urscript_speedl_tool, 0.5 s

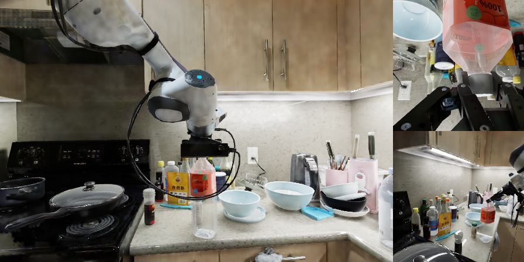R 19 98 705, 3 64 77, -100 1 3, 32. Camera 387, 0 1 100, 100 2 0

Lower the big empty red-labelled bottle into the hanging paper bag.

speedl(in_tool([0.000, -0.002, -0.002, -0.01, -0.01, 0.01]), a=5)
rq_move(253)
